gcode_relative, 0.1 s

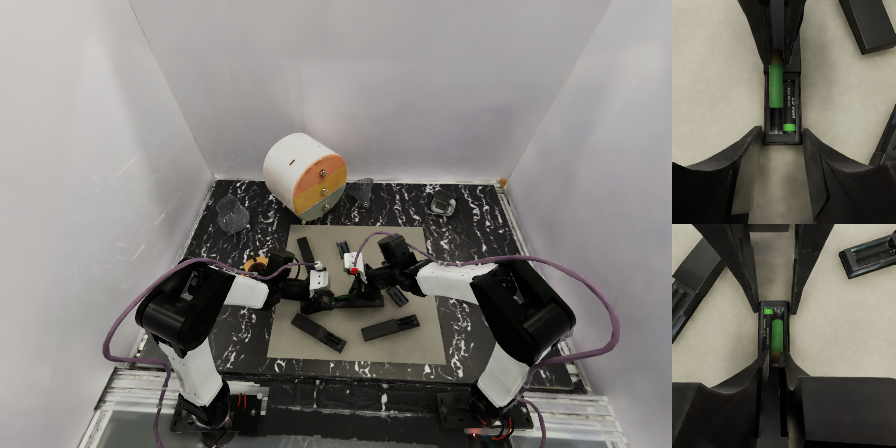R 276 -14 54, 0 86 -51, 100 0 0, 9. L 271 45 22, 1 -91 -41, -100 -1 -1, 34. Camera -81 8 817, 62 2 -78, -1 -100 -3

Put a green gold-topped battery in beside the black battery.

T1 G91 G1 X-0.3 Y1.4 Z-2.3 A-0.2 B0.1 C0.1 S0.0
T2 G91 G1 X0.0 Y0.0 Z0.0 A0.0 B0.0 C0.0 S17.9
